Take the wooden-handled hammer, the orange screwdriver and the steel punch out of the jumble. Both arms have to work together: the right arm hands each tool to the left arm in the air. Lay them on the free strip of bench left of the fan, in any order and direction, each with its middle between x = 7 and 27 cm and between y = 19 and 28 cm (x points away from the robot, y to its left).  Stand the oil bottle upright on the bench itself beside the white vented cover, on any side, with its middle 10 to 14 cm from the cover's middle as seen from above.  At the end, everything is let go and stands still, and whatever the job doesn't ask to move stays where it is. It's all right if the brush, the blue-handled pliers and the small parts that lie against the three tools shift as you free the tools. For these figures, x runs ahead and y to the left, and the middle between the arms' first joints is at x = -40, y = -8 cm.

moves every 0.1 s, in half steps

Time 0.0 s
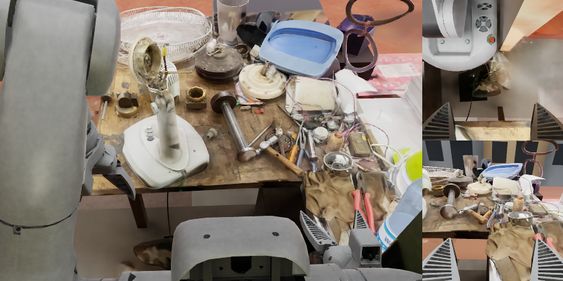C549 R575693356497537593600497504119e557624203 L442694363504600500400504494119e480553317

R490500529503504496488
R480500557506510493488
R475494572510512492495
R485490552509508494500e510572512
R485494552504502499488e508580520
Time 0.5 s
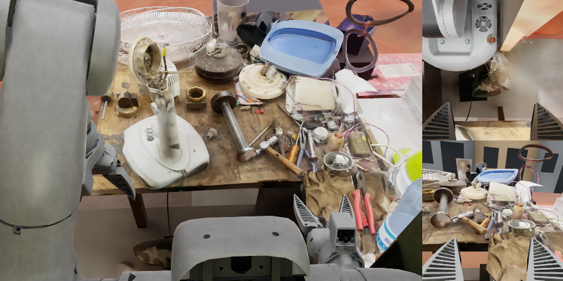C549 R571693368506533594600492497103e557640206 L442694363504600500400504494119e480553317

R479500563502500500488
R480494576504502501495
R489490553
R489492553502500502488
R485498562499498506488
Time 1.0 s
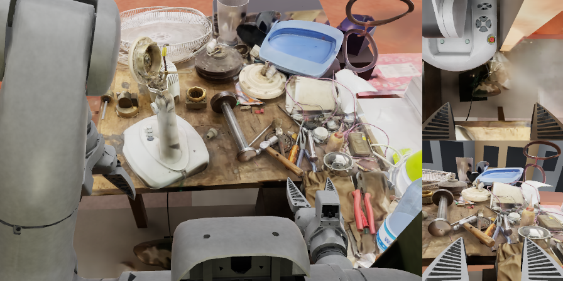C549 R567695382505534594600494497084e555662216 L442694363504600500400504494119e480553317

R482492576500496508495
R489490553501496506500
R489492553499496506488
R483500564496494509488
R480494578498492512495
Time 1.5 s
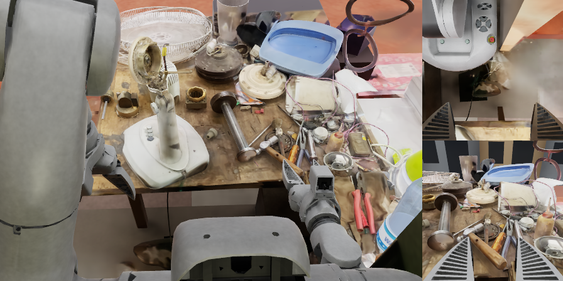C549 R564695397499537593600500501068e552682237 L442694363504600500400504494119e480553317

R487492554498494508500
R485492554499496506488
R481500563496494507488
R477498575496492509495e507544618
R483494554499494506500
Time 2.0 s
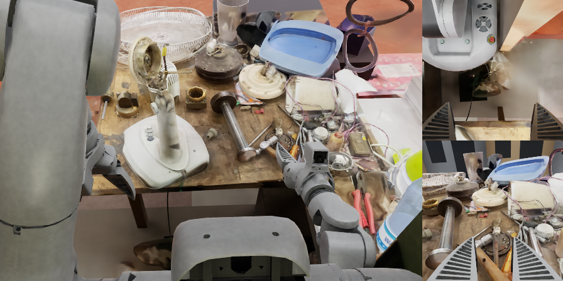C549 R560695411492540591600506506055e552694262 L442694363504600500400504494119e480553317

R485494552501496504488
R481502562499496504488
R475502572497494505495
R481496551499494504500
R483494552
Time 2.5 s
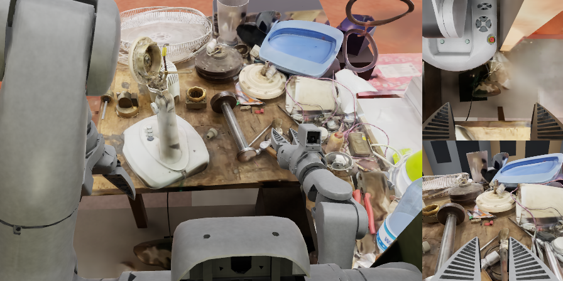C549 R556696424487540591599509510043e552697278 L442694363504600500400504494119e480553317

R479502561500496502500
R475500572
R480496549
R480494549500498502500
R477498563
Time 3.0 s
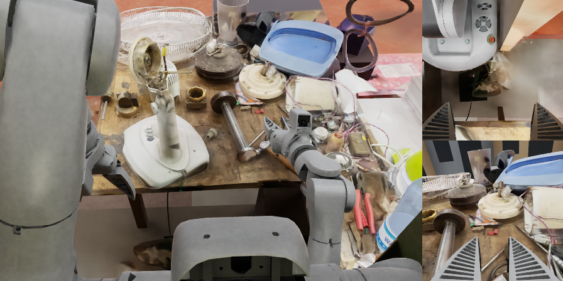C549 R551698439485542590599510511043e550697292 L442694363504600500400504494119e480553317

R473498572499498504500
R482496547
R484494548
R479496561497500504500
R475494571497500505500e496478571
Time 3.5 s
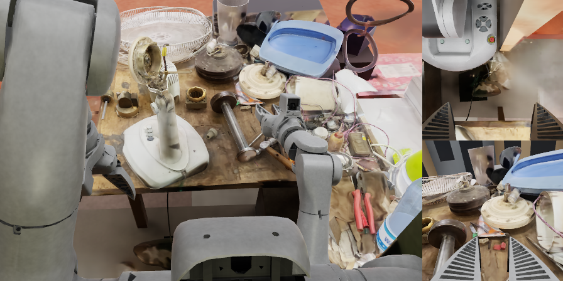C549 R546698453483543589598513512043e548693306 L442694363504600500400504494119e480553317

R477490573494500507500e495472575
R483492574493502507500
R480488569494502507500
R476486567492502511500
R479486571487502514500
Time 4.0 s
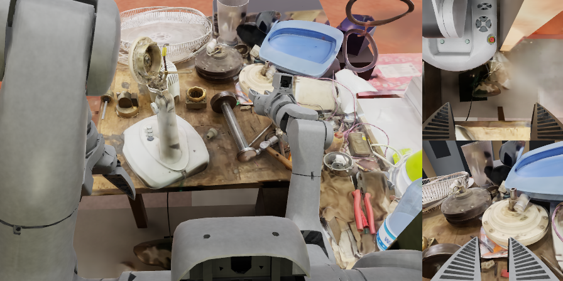C549 R542698471482549586597520509043e544683324 L442694363504600500400504494119e480553317

R477482561489502512500
R479478563485504513500
R478480567480506516500e491408592
R477474551487504512500e501432566
R487472544483506511500
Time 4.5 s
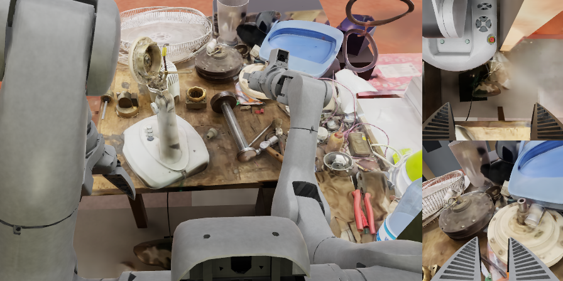C549 R539696485481558579595532500043e542664343 L442694363504600500400504494119e480553317

R494480550474512515500
R485464546472512517500
R485456536473514513500
R494454519473518511500
R496454507474518509500e541358541
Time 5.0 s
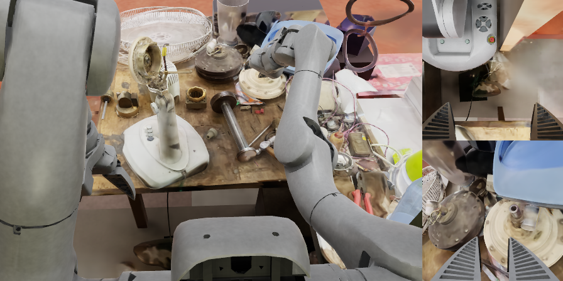C549 R540694491483576563588540475043e544631359 L442694363504600500400504494119e480553317

R506456489474518507500e549378528
R522460474473522505500
R522462462474524505500
R522460453476524505500
R523472446476524507500
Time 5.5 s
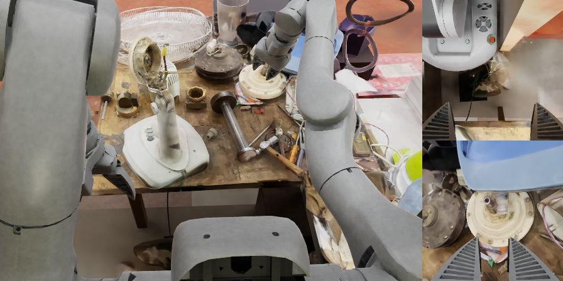C549 R546689480490589544578534447043e554608362 L442694363504600500400504494119e480553317

R522478441478524508500e502438492
R515480466487516503500
R506476460489516506500
R522484443484524507500
R512482464491516504500
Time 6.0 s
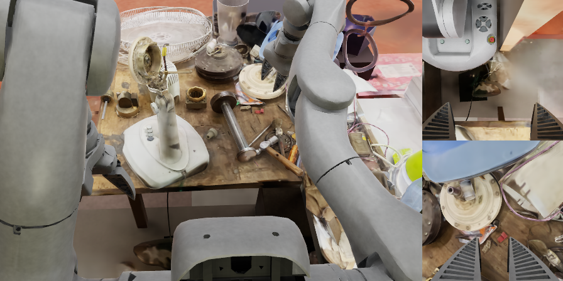C549 R551688467492595532565529430043e552597360 L442694363504600500400504494119e480553317

R508480469493518507500
R517496448488526510500
R519492447489532512500
R513478458495534515500
R511482455495536515500
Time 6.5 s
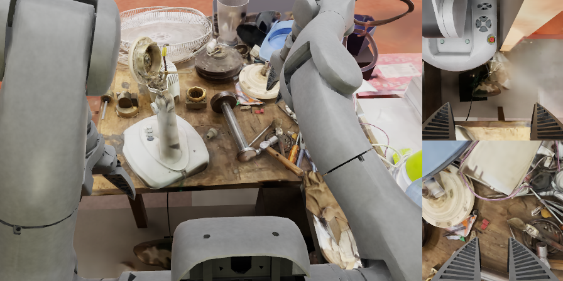C549 R553690453488596523543526413043e552583355 L442694363504600500400504494119e480553317

R508490449493536515500
R503494444495534513500
R499496445496530511500
R502490462498522508500
R500494469499516504500
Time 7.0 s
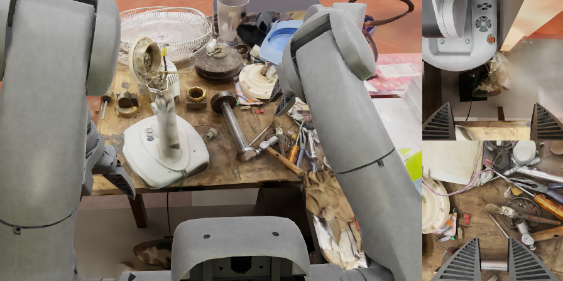C549 R553690441483596522518525405043e552571348 L442694363504600500400504494119e480553317

R496496469499514504500e507468477
R497496473499512504500
R502494480500510502500
R498498481500508502500
R495498487500506502500e523478488
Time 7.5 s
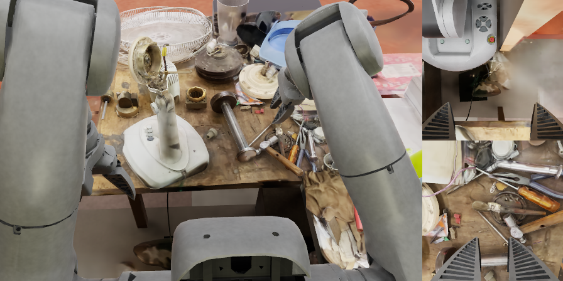C549 R551691434483596522509524403043e552565343 L442694363504600500400504494119e480553317

R496498491e533478490
R505492497502506502500
R502494492502506502500
R498500489
R496500491500504502500e530486494
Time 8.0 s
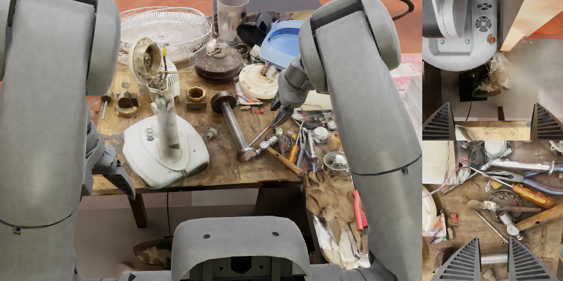C549 R551691431482596523505524403043e555562341 L442694363504600500400504494119e480553317

R497500495e531488496
R507492504
R504496503
hold
hold
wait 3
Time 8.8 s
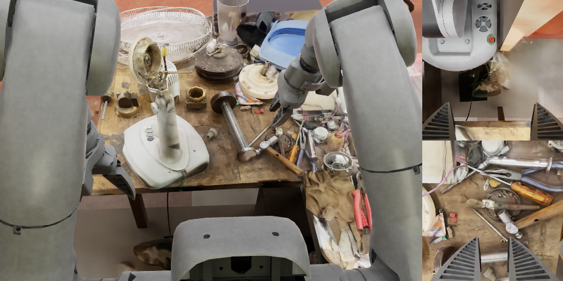C549 R551690431482596523504524403043e559561340 L442694363504600500400504494119e479553317

L509490504500516498460
L521482508502530498460
L529476518505536497460e469470473
L527474518505536495468e462470474
L527474518505534495477
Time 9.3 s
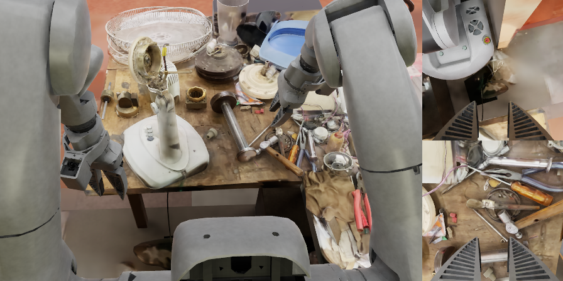C549 R551690431482596523504524403043e559561340 L447689364505600500402505521043e476549312

L529476518503536495500
L527476518503536495500
L527476518505536497500
L525476515504536499500
L524476513504538499500
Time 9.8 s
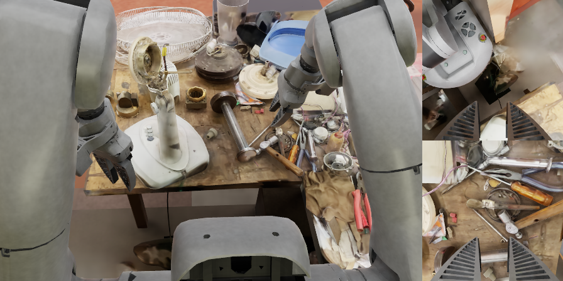C549 R551690431482596523504524403043e559561340 L453683368509600500415508552041e482549309

L526476513503538496500
L526476511503538496500
L528476514503536496500
L528476514505536497500
L526476513505538497500
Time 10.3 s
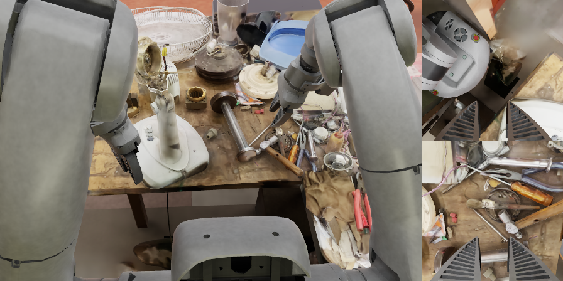C549 R551690431482596523504524403043e559561340 L460678370511599499436508577041e486550306

L526476513503538496500
L530476514503538496500
L530476514503538496500
L528476512503538496500
L528476512503538496500
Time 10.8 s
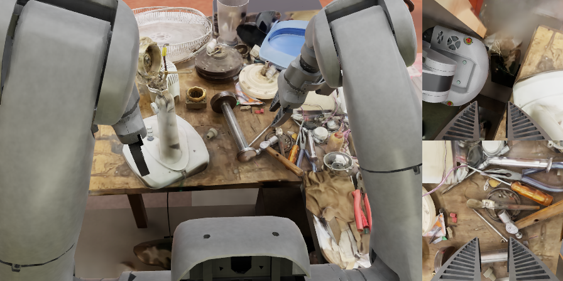C549 R551690431482596523504524403043e559561340 L466672373512599496465508593041e486550305

L519484508503522496500
L509494504500506498500
hold
hold
hold
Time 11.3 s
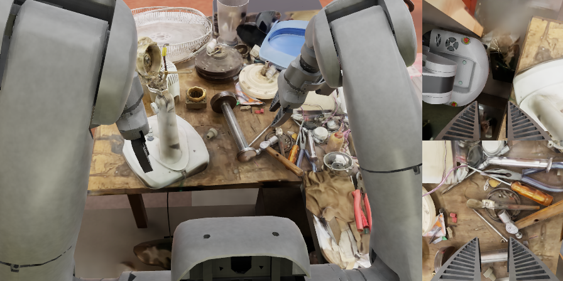C549 R551690431482596523504524403043e559561340 L468671374513599496471507595041e486550305

R496500501502506502500e500498498
R485500503504522511500e500492490
R477504501508542522500e502484482
R487510491507558524500e501476474
R507520467501570523500e501472467
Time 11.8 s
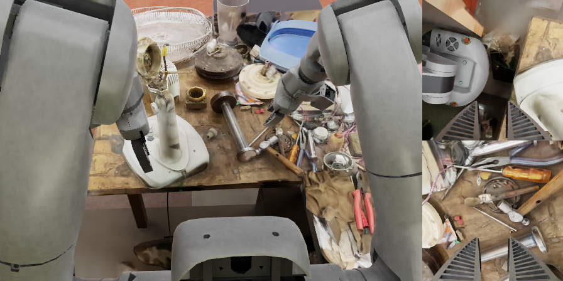C549 R547692431478591535468527409043e559557336 L468671374513599496471508595041e486550305

R529532437496574518500e501470464
R548542406492572511500e502470462
R554544386487564505500e501474465
R547538391485550501500e500480471
R530526424490530498500e500488482
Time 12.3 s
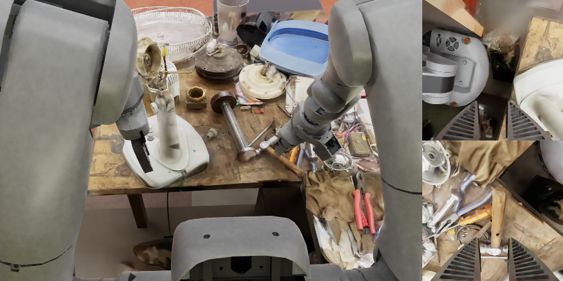C549 R557701410492593537426518436043e559552329 L468671374513599496471508595041e486550305

R511510466496512499500e500494492
R502502490
hold
hold
hold
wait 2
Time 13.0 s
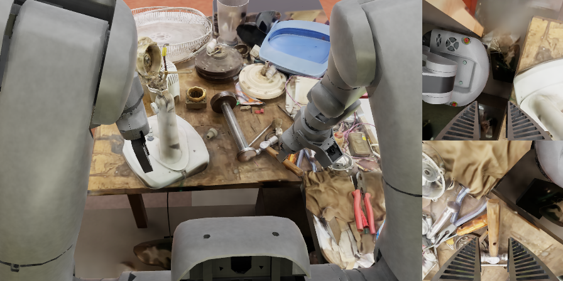C549 R559702406494593535423518439043e559551329 L468671374513599496471508595041e486550305

hold
hold
R496528511500500500491
R494556521500498500491
R495570525498496500495e520548563
R499554516e523536548
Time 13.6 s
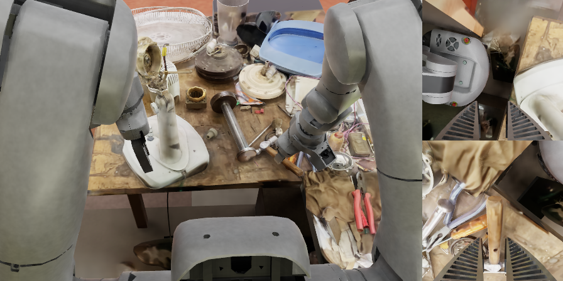C549 R558711410494593535423518439033e560556336 L468671374513599496471508595041e486550305

R498536508
R495520503
R497510504
R498506502500498500466
R498504502500500500466
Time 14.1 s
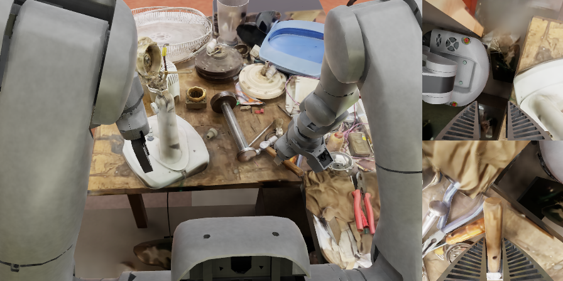C549 R558715411493593535423517439021e562559339 L468671374513599496471508595041e486550305

R500502500500500500479
R500502500500498500480
R500502500500498500480
R500492500
R500480498
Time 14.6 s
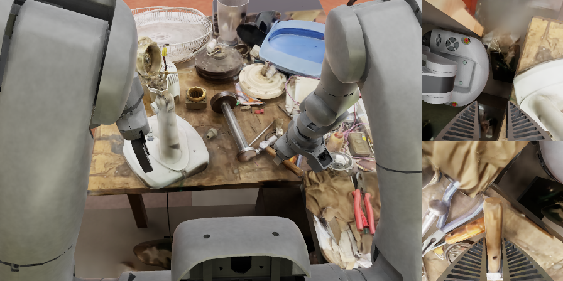C549 R557715411493593535423517439021e562559339 L468671374513599496471508595041e486550305

R493440494500494500490
R486406491498490500490
R490432498500492500490
R497472505
R500494502
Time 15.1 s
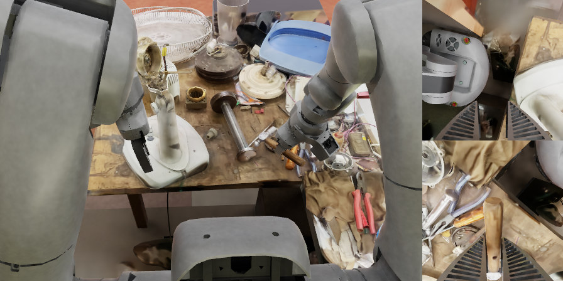C549 R556703409491594534426516435021e561552330 L468671374513599496471508595041e486550305

R500496502
R500496502
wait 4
R480476488498486502490
R460454474497470505490
R453458472496466507490
R453474470494466507490
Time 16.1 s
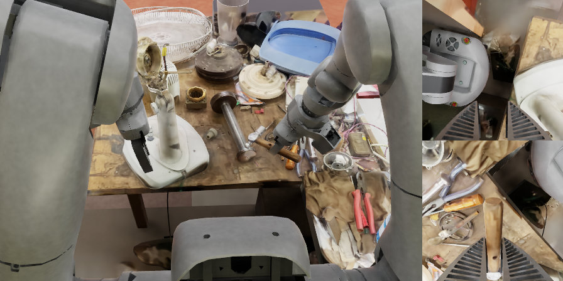C549 R549696405483594529438513423021e562549326 L468671374513599496471508595041e486550305

R453488468495464505490
R453492472497464505490
R451498470494466507490
R451502470494466507490
R450508467494464509490
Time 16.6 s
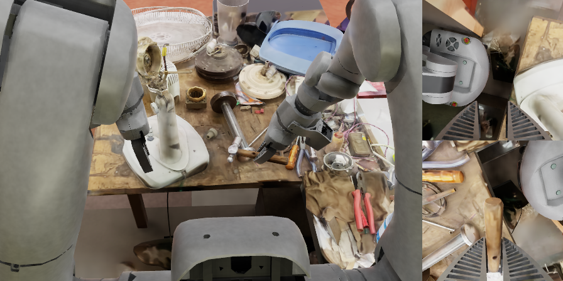C549 R536695396470594515469506405021e564549326 L468671374513599496471508595041e486550305

R446510464492464509490
R442514464492466511490
R436518464491466513490
R430522463491470514490
R430522465493474515490e486532538
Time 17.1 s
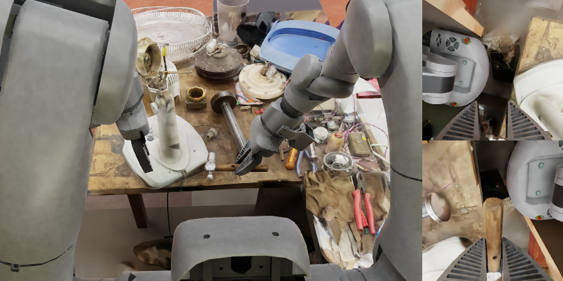C549 R522698388459591499498498400021e565554334 L468671374513599496471508595041e486550305

R445520470493480513490
R444514472493482515490
R432510472494484517490
R428510471494484519490
R428500475494488519490
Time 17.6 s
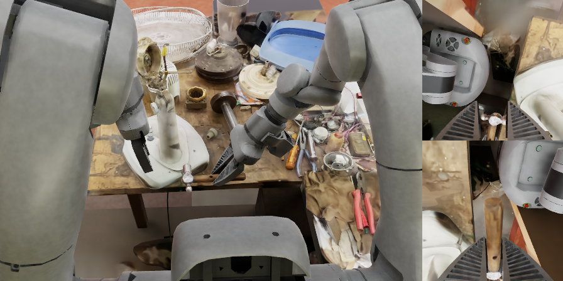C549 R507700382448584488514495401021e562561341 L468671374513599496471508595041e486550305

R425490479494490521490
R426484481494490519490
R428478481494490519490
R430472484494490517490
R436472485497492516490
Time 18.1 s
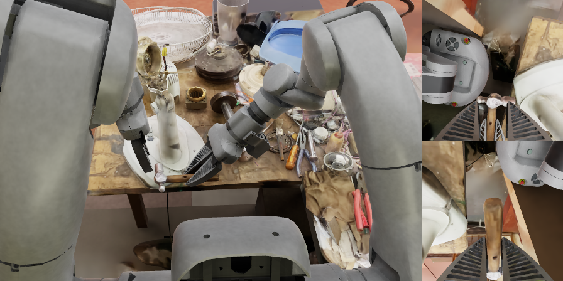C549 R490694378436574480523493403021e556566344 L468671374513599496471508595041e486550305

R457484489498496510490
R444472486497494516490
R418450483496492522490
R444468486497494514490
R483496492
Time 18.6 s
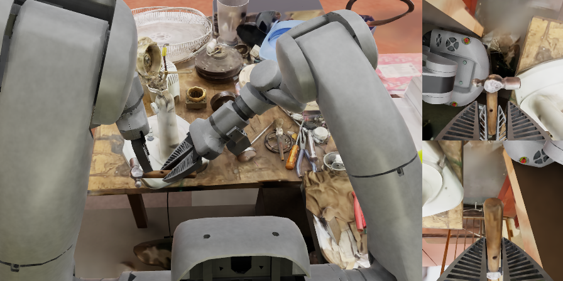C549 R477687375429566475529494404021e549568343 L468671374513599496471508595041e486550305

R494500499
R494500501
R496500501
R496498501
R496498499
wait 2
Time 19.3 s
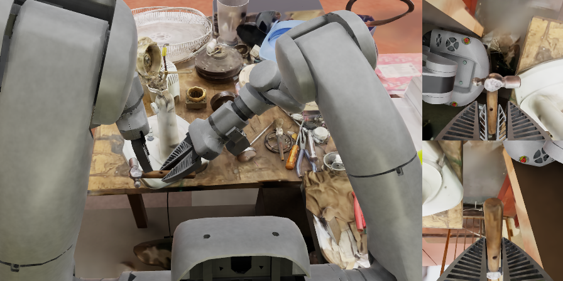C549 R477687375429566475529494404021e549568344 L468671374513599496471508595041e486550305

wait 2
L504526501e506508509
L511574498e521524529
L513586495e524530531
L508550491e515518517
L505514497
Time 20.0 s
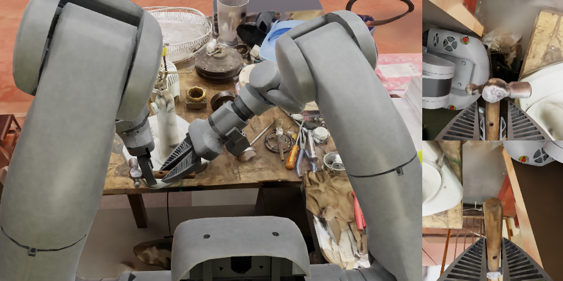C549 R476687375429566475529494404021e549568344 L469683373513599496471508595041e489554310

L504502501
L504500503
L504500503
hold
hold
L500500500502500500460
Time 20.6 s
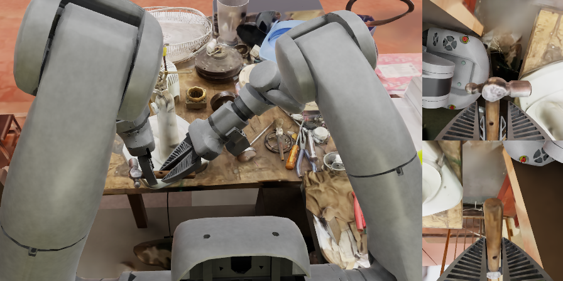C549 R476687375429566475529494404021e549568344 L469683373513599496471508595031e489554310

L500500500502500500460
L500498500500500500480
L502500502500500500482
L500500500500500500482
L500500500500500500482
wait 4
R500500500500500500520
R500500500500500500520
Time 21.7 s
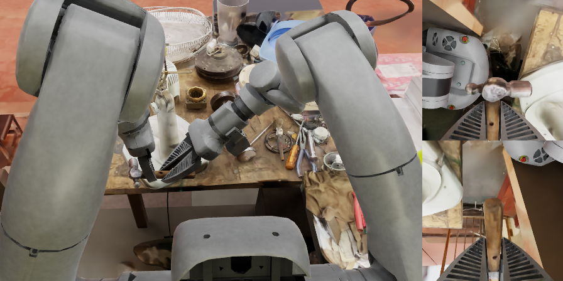C549 R476687375429566475529494404022e549568344 L469683373513599496471507595019e490554310

R500500500500500500518
hold
hold
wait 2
R527488510501504494500
R551474519502510488500
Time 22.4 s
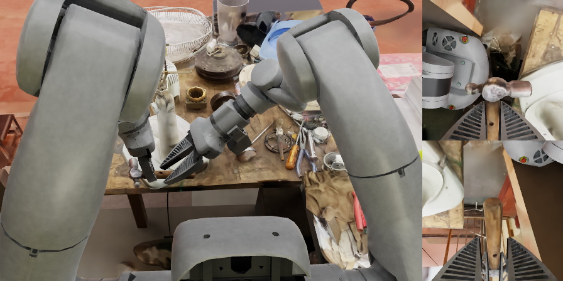C549 R479685376430567477526494404039e550566342 L469683373513599496471507595019e490554310

R567466524503514484500
R542478513502508488500e533464476
R546488514500512488500e544466476
R560484525500522488500
R565486521502522488500
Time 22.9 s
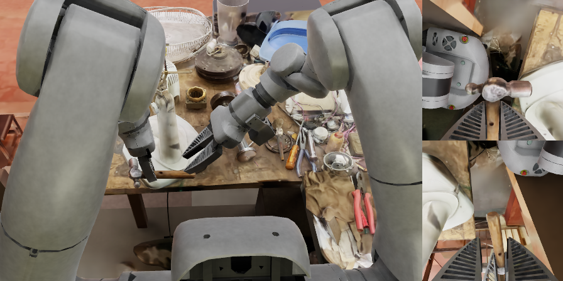C549 R492680381435575486513493401039e556556334 L469683373513599496471507595019e490554310

R567492522503524486496
R571496525501528484500e541464461
R555498521500522488500e552472474
R553496521500524492500
R563502523498530489500
